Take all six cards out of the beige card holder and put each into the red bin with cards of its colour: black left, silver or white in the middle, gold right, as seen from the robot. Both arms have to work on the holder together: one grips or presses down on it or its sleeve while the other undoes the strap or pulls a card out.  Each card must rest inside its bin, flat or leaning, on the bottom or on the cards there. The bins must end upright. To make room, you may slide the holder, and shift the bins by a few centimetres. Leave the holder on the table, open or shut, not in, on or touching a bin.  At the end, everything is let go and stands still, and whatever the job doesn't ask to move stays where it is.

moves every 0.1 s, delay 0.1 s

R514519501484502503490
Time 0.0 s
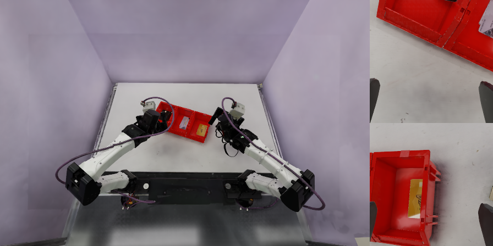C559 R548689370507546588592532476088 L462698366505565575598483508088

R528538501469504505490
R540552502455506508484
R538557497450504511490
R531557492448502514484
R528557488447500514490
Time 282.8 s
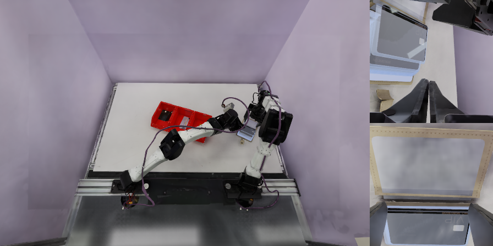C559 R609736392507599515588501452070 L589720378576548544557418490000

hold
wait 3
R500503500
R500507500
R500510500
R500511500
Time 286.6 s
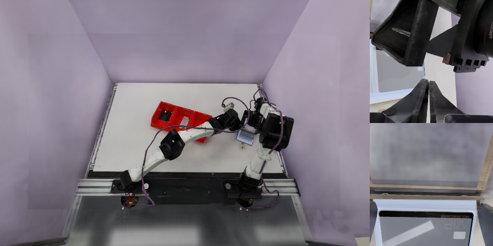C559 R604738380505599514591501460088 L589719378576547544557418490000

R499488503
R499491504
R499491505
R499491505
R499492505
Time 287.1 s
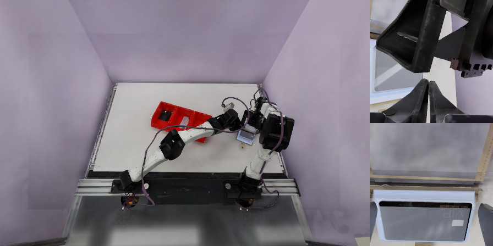C559 R603736380505599514592501460088 L589719378576547544557418490000

R499494503
R500497501
hold
hold
hold
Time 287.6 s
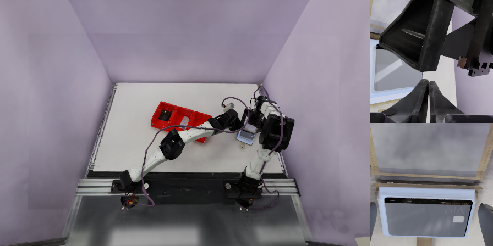C559 R603735381505599515592501461088 L589719378576547544557418490000

R500500500500501499500 L501507494500501501500
R500501500 L502513488500502502500
R500501500499501498500 L503517483500503504500
R500502499499501497500 L506516479500503504500
R501502499499501497500 L509511480501503502500
R502503498499502496500 L509514483501503502500
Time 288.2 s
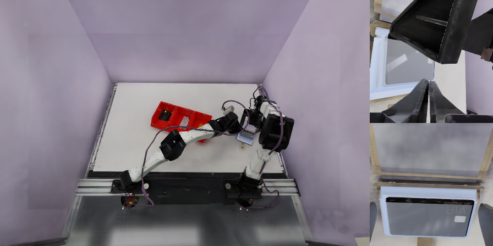C559 R602735381506599515592500462088 L589724374576551542559420490000

R502503498499502497500 L506513490
R502503498499502497500 L505515496
R502503498499502497500 L505518499
R502504498498503497500 L506521499
R502503498499502498500 L506521499
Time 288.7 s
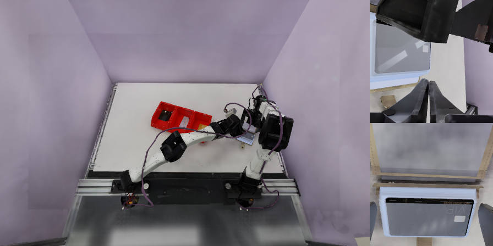C559 R603735381508599514592498462088 L591725370577550540559420489000

R501504498 L508524499
R500504498499501499500 L508528499
R500504498 L508531498501500503500
R500504498499500499500 L506534498500499504500
R499504499 L504531498500499504500
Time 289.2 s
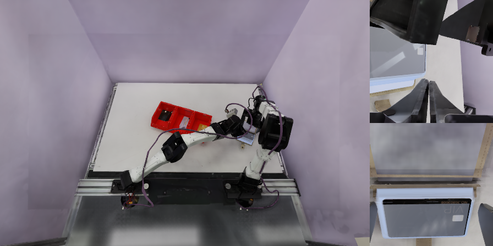C559 R603735380511599513592495460088 L593725370577549540557419488000

R499503499 L503527499500499503500
R499502500 L502524499500499503500
L502523500500499503500
L502523500500499503500
L502523500500499503500
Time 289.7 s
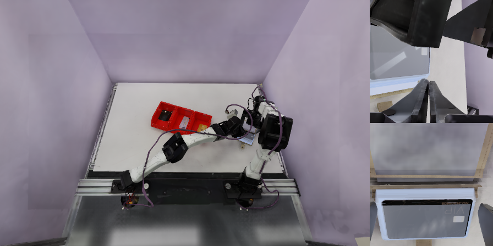C559 R603735380511599513592495460088 L593727370577549540558419488000

L501522499500500503500
L500517499
L500507499
L500497501
L501493501
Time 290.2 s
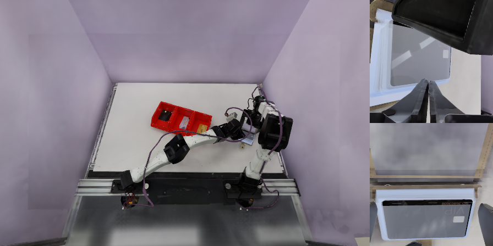C559 R603735380511599513592495460088 L593734369575552540560421489000

L501494501
L500496501
hold
L498502500
L498502500
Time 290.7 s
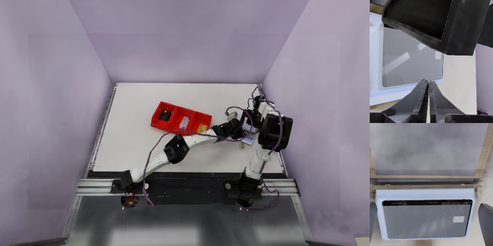C559 R603735380511599513592495460088 L594732370576550541559420488000

L498502500
L499501500
L499502500
L499502500
hold
L499502500
L499502500
hold
L499504499
L499507499
L499509498
L500509499
L501505500
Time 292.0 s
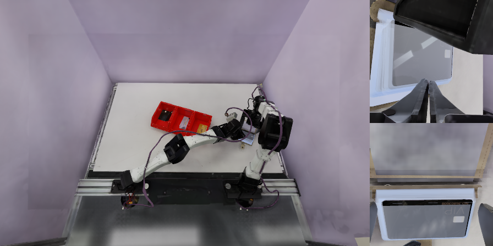C559 R603735380511599513592495460088 L593735369575553540561422488000

L503503501
L503506501
L502507501
L502511500
L500516500
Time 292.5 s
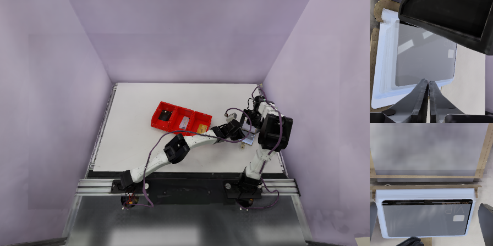C559 R603736380511599513592495460088 L593736369575552540561421488000

L500516500
L500517500
L499518500
L498521499
L497524499
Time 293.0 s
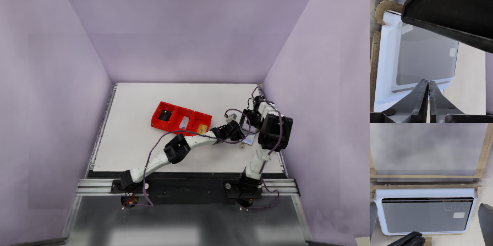C559 R603736380511599513592495460088 L594737369577549541558420487000

L497525499
L496526499498501503500
L496526498498501504500
L496526498498501504500
L497525497498501504500
L497525497498501504500
L497525497498501504500
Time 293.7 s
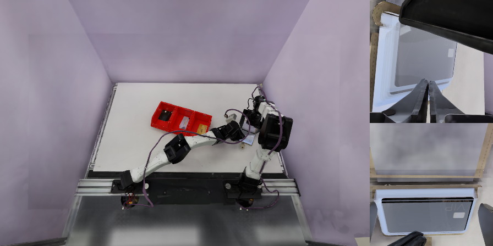C559 R603736380511599513592495460088 L594737369578548541557419486000

L496525497498501504500
L495525498498500504500
L494524498498499505500
L493524498498499506500
L493524499498499506500
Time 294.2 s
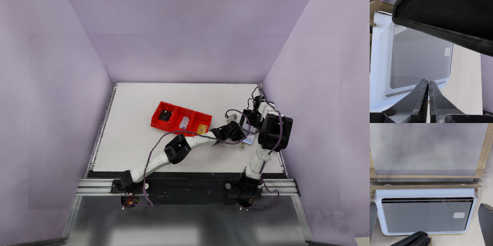C559 R603736380511599513592495460088 L595737369579546540555418485000

L492524499498499506500
R501500500 L491527499498499507500
R501501501 L491530497497499508500
R501501501499501500500 L490533497497499508500
R502501501 L489536497497499509500
R502500501 L487539497496499510500
R503498502 L486542496496499511500
R503497503 L486545496496499511500
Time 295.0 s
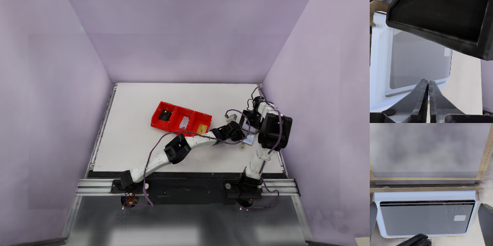C559 R603737380511599511592495461088 L595737369580546540555418485000

R503497503 L485548495496499512500
R504497503 L484548495496499512500
R504497503 L483551495495499513500
R503497503 L482554495495499514500
R503497503 L482554495495498514500
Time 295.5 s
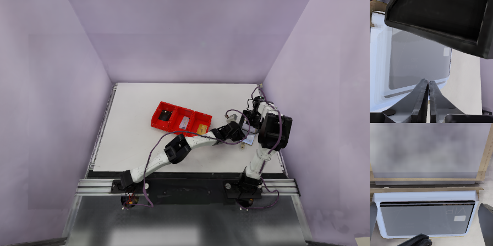C559 R603737380511599511592495461088 L596737369580545539554417485000

R503498501 L482554494495499514500
R502499500 L482554494495498515500
L481554495495498515500
L482554495495498515500
L481554496495498515500
L481553496495498515500
L481553496495498515500
L481554496495498515500
L481554496495498515500
R501500500 L481553496495498515500
R501500499 L481554496495498515500
L481554495495498515500
L481554495495498515500
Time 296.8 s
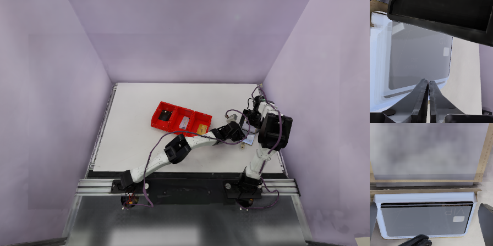C559 R603736381511599512592495460088 L596737369580545539554417484000

R501500499 L481554495495498515500
R500500499 L481554496495498515500
R500500500 L481554496495498515500
L481554496495498515500
L481554496495498515500
L481554496495498515500
L481554496495498515500
L481554495495498515500
L481553495495498515500
L481553495495498515500
R500501500 L481554496495498515500
R500502500 L481554496495498515500
R500502500 L481554496495498515500
R500503500 L481554496495498515500
R500504500 L481554496495498515500
R501504500 L481554495495498515500
R500505500 L481554495495498515500
R500506500 L481554495495498515500
R501506500 L481554496495498515500
R501506500 L481554496495498515500
R500506500 L481554496495498515500
R500506500 L481554496495498515500
R501506500 L481554496495498515500
R500506500 L481554496495498515500
R500505500 L481554496495498515500
R500503500 L481554495495498515500
L481554495495498515500
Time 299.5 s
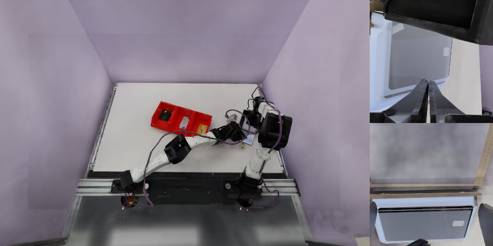C559 R604738381511599512591495460088 L596737369580545539554417484000

L481554495495498515500
L481554496495498515500
L481554496495498515500
L481554496495498515500
L481554496495498515500
R501500498 L481554496495498515500
R503501497 L481554495495498515500
R502501497 L481554495495498515500
R502501497 L481553495495498515500
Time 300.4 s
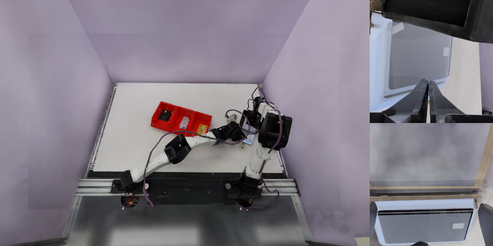C559 R604738381511599512592495460088 L596737369580545539554417484000

R502501497 L481554496495498515500
R502500497 L481554496495498515500
R502500497 L481554496495498515500
R502500497 L481554496495498515500
R502500497 L481553496495498515500
R502500497 L481554496495498515500
R502500497 L481554495495498515500
R502500497 L481554495495498515500
R501500497 L481554496495498515500
R501500497 L481554496495498515500
R501500497 L481553496495498515500
R501500498 L481553495495498515500
R501500498 L481554496495498515500
R501500498 L481554496495498515500
R501500498 L481554496495498515500
R501500498 L481553496495498515500
R501500498 L481553496495498515500
R501500498 L481554495495498515500
R500500498 L481554495495498515500
R501500498 L481554495495498515500
R501500498 L480554496495498515500
R500500498 L480554496495498515500
R500500498 L480554496495498515500
R500500498 L481554495495498515500
R500500498 L481554495495498515500
R500500498 L481554495495498515500
R501500498 L481554496495498515500
R501500498 L480554496495498515500
R501500498 L480553496495498515500
R501500498 L481554495495498515500
R502500497 L481554495495498515500
R503500497 L481554495495498515500
R503500496 L480554496495498515500
R503500496 L480554496495498515500
R503500496 L480554496495498515500
R503500496 L481554495495498515500
R503500496 L481554495495498515500
R504500496 L481554495494498515500
R504500496500502500500 L480554496495498515500
R504500495 L480553496495498515500
R504499495 L481554495495498515500
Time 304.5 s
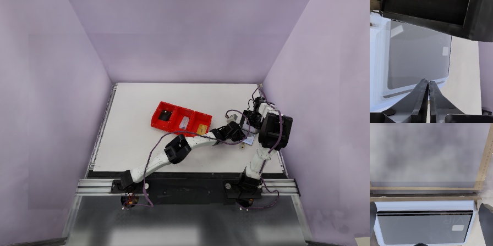C559 R604739381509599513592497460089 L596737369580545539554417484000

R504497495500502499500 L481554495494498515500
R504496494499503499500 L481554495494498515500
R504495494 L480554495495498515500
R504495494499503499500 L481554495495498515500
R503495494500503500500 L481554495495498515500
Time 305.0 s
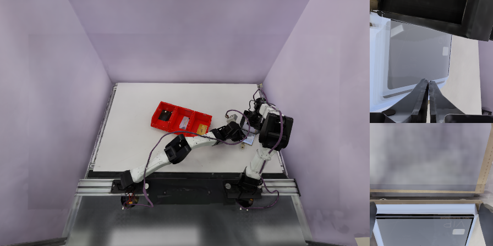C559 R604740381508599514591499459089 L596737369581545539554417484000

R503494494500503500500 L480554495495498515500
R503494494500503500500 L480554495494498515500
R503494495500503500500 L480554496494498515500
R501494496 L480554496494498515500
R499495496500502501500 L480554495494498516500
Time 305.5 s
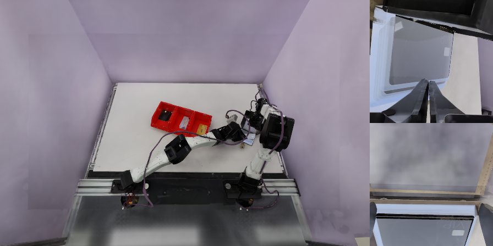C559 R606739380508598516590500456089 L596737368581544539553417484000

R498496497 L480553496494498516500
R498498497 L480553496494498516500
R498500498 L480552496495498515500
R498501499 L480552496495498515500
R499501499 L480552496495498515500
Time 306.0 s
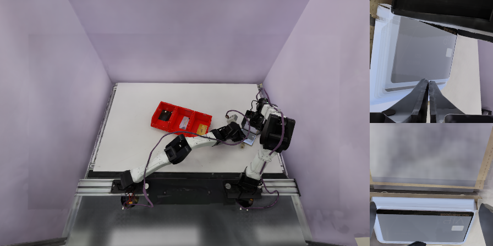C559 R606738380509598516589500455089 L596737368581544539553417484000

L480553496494498516500
L480553496494498516500
L480553496494498516500
L480552496495498515500
R500501499 L480551496495498515500
L480552496495498515500
L480553496494498516500
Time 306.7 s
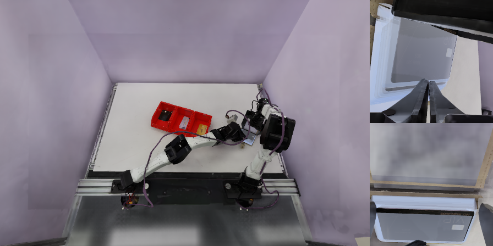C559 R606738379507598516589501454089 L596737368581544539553417484000

L480553496494498516500
R501500500 L480553496494498516500
L480551496495498515500
L480551496495498515500
R502500500 L480552496495498515500
R502500500 L480553496494498516500
R502500500 L479553496494498516500
R502500500 L480553496494498516500
R502500500 L480551496495498515500
R502500500 L480551496495498515500
R502500500 L480552496495498515500
R502500500 L480552496494498515500
R502500500 L479553496494498516500
R502500500 L479553496494498516500
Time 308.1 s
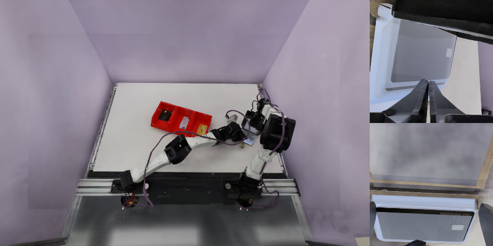C559 R606738379507599516589501454089 L596737368581544539553417484000

L479553496494498516500
L480552496494498515500
L480552496495498515500
L480552496495498515500
L480553496494498515500
R501500499500501500500 L479553496494498516500
R501499499500502500500 L479553496494498516500
R500499499500503500500 L479553496494498516500
R499499499500504500500 L480552496495498515500
R498499499500504500500 L480552497495498515500
R498498499500505500500 L480552497495498515500
R498498499500506500500 L479553496494498516500
R497498499500506500500 L479553496494498516500
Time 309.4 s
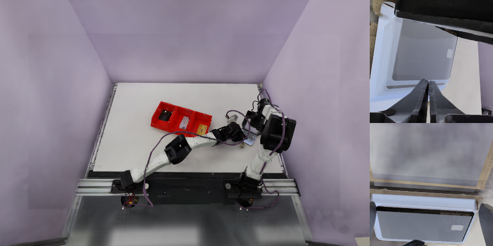C559 R606738379507599516588501453089 L596737368581544539553417484000

R497498500500505500500 L479553496494498516500
R497498500500504500500 L480552497495498515500
R497498501500503500489 L480552497495498515500
R497498501500503501489 L480552497495498515500
R497498501500502501490 L479553496494498516500
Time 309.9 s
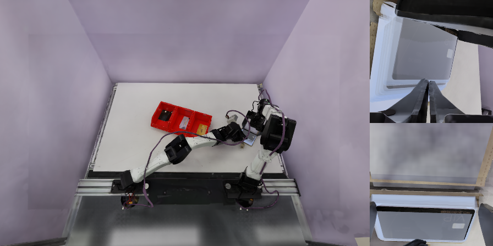C559 R606738379508598515586501449087 L596737368581544539553417484000

R496499500500499501491 L479553496494497516500
R495499499499498501493 L479553496494497516500
R496499499499497501493 L479552497494497515500
R497499498499498501493 L479552497495497515500
R497499498 L479552497494497516500
R497499498 L479553497494497516500
R497499498 L479553497494497516500
R498499498 L480552497495497515500
R498499498 L480551497495497515500
R498499498 L479552497495497515500
R498499498 L479553497494497516500
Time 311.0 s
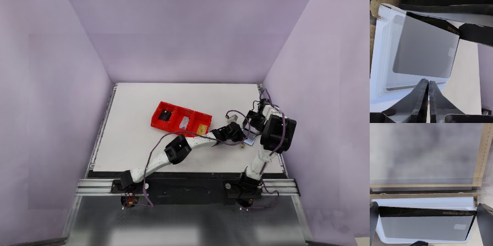C559 R607738379509598516585501447085 L596737368581544539553417483000

R498499498 L479553497494497516500
R500500500500500500490 L479553497494497516500
L479552497494497515500
R500500500500500500504 L479552497495497515500
L479552497494497515500
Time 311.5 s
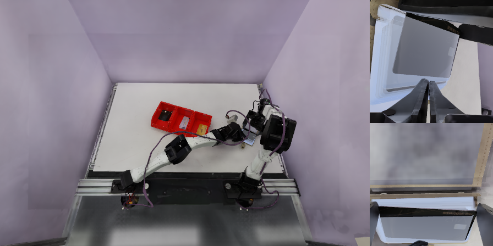C559 R607738379508598516585501448084 L597737368581544539553417483000

R500500500500500500490 L479553497494497516500
L479553497494497516500
R500500500500500500504 L479553497494497516500
L479552497494497516500
R500500500500501500490 L479552497494497516500
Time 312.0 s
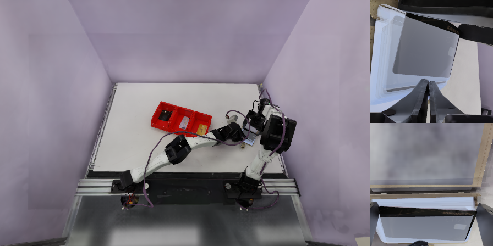C559 R607738379508598516586501448084 L597737368581544539553417483000

L479552497494497516500
R500500500500501500504 L479552497494497516500
L479552497494497515500
R501500503 L479552498494497516500
R502500506500500500490 L479552498494497516500
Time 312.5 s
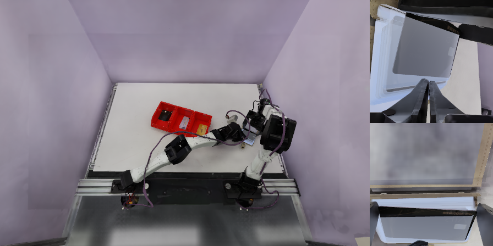C559 R607738379508598516586501448084 L597737368581544539553417483000

R503499509 L479552497494497516500
R504500512500501500504 L479552497494497516500
R507502518 L479552498495497515500
R511504525503502499500 L479551499495497515500
R514506531504502499490 L479552499495497516500
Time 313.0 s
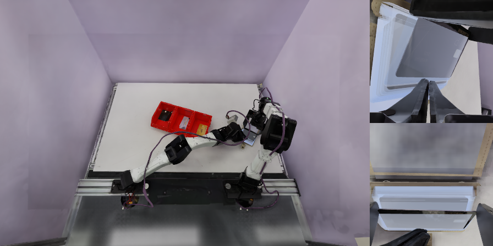C559 R607735378507599512587500450084 L597737367581544538553417483000

R516506535506503498490 L478553498494497516500
R518506538507504498504 L478553499494497516500
R519507540508504498500 L479551499495497515500
R516509536509504499500 L479551499495497515500
R515508535509505499490 L479551499495497516500
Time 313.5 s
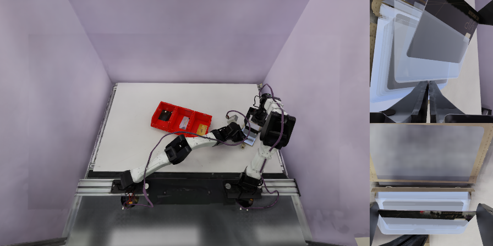C559 R609733382507599508588498452084 L597737367581544538553417483000

R514507533509505499490 L478553499494497516500
R514506535509505499504 L478552498494497516500
R513502534510505499500 L479551499495497515500
R511499531509505499500 L479551499495497515500
R510501529509505499490 L479551498495497516500
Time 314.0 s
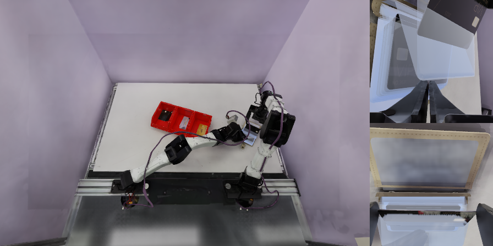C559 R610731385507599508588498453084 L597737367581544538553417483000

R510504528509505499490 L478552498494497516500
R509508526509505499504 L478552499494497516500
R509510526509505499500 L479551499495497516500
R509510526509505499500 L479551499495497515500
R509510527509506499490 L479551499495497515500
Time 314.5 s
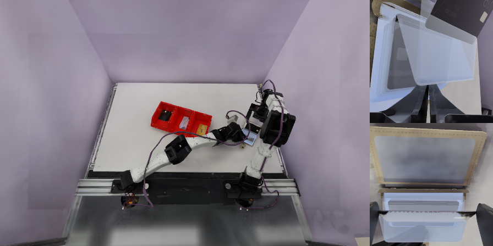C559 R611729386507599508588498453084 L597737367581544538553417483000

R509510526509505499490 L479551499495497515500
R508508524509505499504 L478552498494497516500
R506504522510504498500 L478553498494497516500
R505500521510502498500 L478553498494497516500
R503499517508501499490 L478552499494497516500
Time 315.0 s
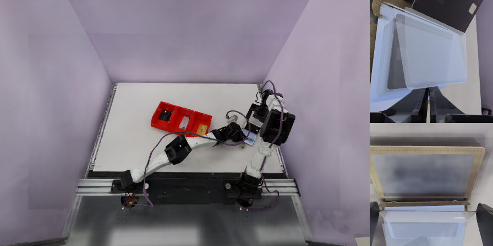C559 R612732388507599509586498449084 L597737367581544538553417483000

R502499512506500499504 L478552499494497516500
R500499507503500499500 L479551499495497515500
R500499503 L479551499495497515500
R499499499500499500490 L479551499495497515500
R500499498 L478552498494497516500
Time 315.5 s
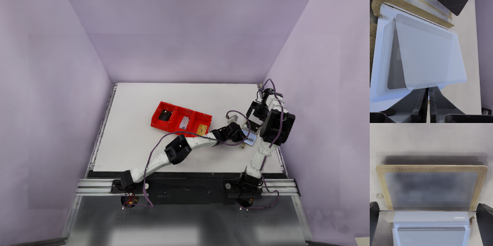C559 R613732392508598515585501448084 L597737367581544538553417483000

R500499497499499500504 L478553498494497516500
R499499497 L478553498494497516500
R500499498 L478552499494497516500
R500499498500500500490 L479552499494497516500
R500499498 L479551498495497516500
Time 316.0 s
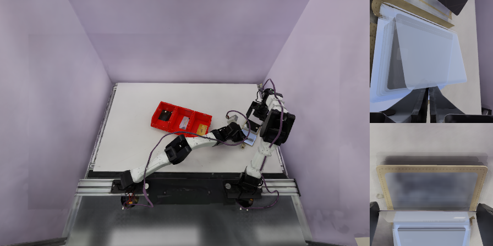C559 R613732393508598515585501448084 L597737367581544538553417483000

R499499498500500500504 L479551499495497515500
R499499498 L479551499495497515500
R499499498 L479551499495497515500
R500499498 L478552498494497516500
R500499499500500500490 L478553498494497516500
